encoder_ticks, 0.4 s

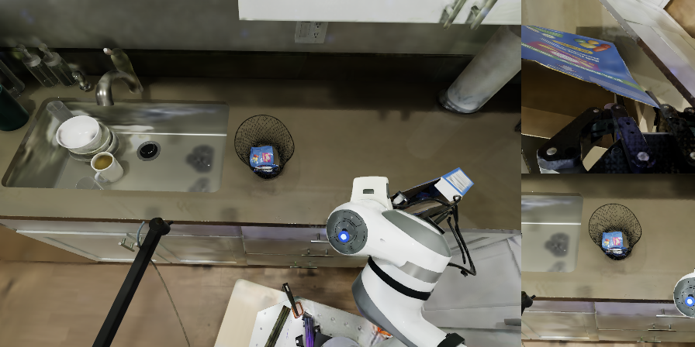R joints 56 -53 -42 -172 -85 111 18, 370 -9 141, 51 -46 -73, -62 40 -68, 29. Camera 41 236 813, 45 14 -88, 29 -96 0
2689,1443,1568,92,1077,3316,2249,29

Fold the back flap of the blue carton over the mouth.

2681,1435,1560,106,1080,3318,2221,30
